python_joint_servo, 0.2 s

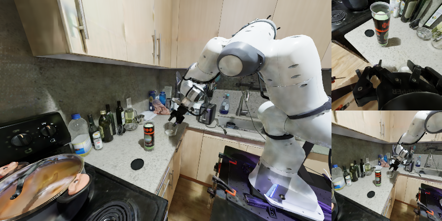R joints 43 38 -69 -126 89 111 47, 579 -90 155, 41 51 -76, 80 -60 3, 87. Camera 214 563 523, 50 -80 -33, -84 -54 2
arm.servo_j([0.757, 0.656, -1.207, -2.201, 1.556, 1.935, 0.816])
arm.gripper.move(0.087)

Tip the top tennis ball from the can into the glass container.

arm.servo_j([0.580, 0.680, -1.070, -2.102, 1.598, 1.738, 0.728])
